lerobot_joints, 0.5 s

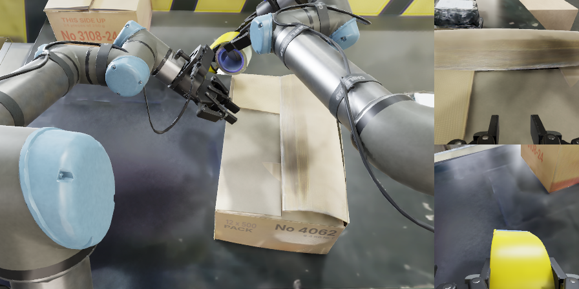R joints -73 -124 -68 -53 125 -44, 767 -70 284, 19 66 -73, 94 -34 -6, 56. L joints -95 -118 -86 -80 37 102, 580 -71 204, -23 -79 -56, -97 22 8, 36. Camera 3 0 855, 59 -4 -80, -2 -100 3
{"right_j1.pos": -72.6, "right_j2.pos": -123.9, "right_j3.pos": -67.6, "right_j4.pos": -52.6, "right_j5.pos": 124.7, "right_j6.pos": -43.7, "right_grip.pos": 64, "left_j1.pos": -95.2, "left_j2.pos": -117.6, "left_j3.pos": -86.2, "left_j4.pos": -80.0, "left_j5.pos": 36.9, "left_j6.pos": 101.8, "left_grip.pos": 41}

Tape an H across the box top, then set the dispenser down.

{"right_j1.pos": -73.2, "right_j2.pos": -125.7, "right_j3.pos": -64.9, "right_j4.pos": -55.2, "right_j5.pos": 126.6, "right_j6.pos": -51.1, "right_grip.pos": 18, "left_j1.pos": -96.1, "left_j2.pos": -117.8, "left_j3.pos": -87.5, "left_j4.pos": -76.7, "left_j5.pos": 37.4, "left_j6.pos": 103.5, "left_grip.pos": 41}
